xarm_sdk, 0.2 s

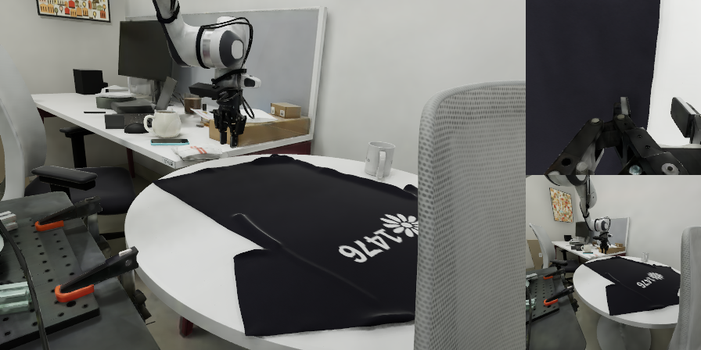R 639 318 85, 0 0 -100, -8 100 0, 47. Camera 81 -541 345, 60 73 -33, 79 -61 6
arm.set_servo_cartesian([638.6, 318.5, 85.4, 180.0, -0.1, -175.4])
arm.set_gripper_position(451)

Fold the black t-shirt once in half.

arm.set_servo_cartesian([638.2, 327.5, 52.0, 179.8, -0.1, -175.4])
arm.set_gripper_position(454)
